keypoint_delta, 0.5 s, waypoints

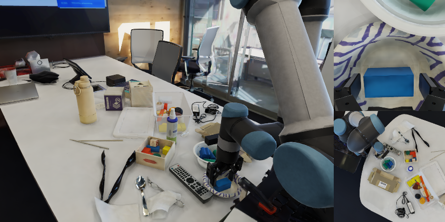R 220 583 601, 0 100 -1, 92 0 38, 71. Camera 618, 1 45 89, 100 -3 0

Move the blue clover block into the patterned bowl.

R491422527524501491479501509
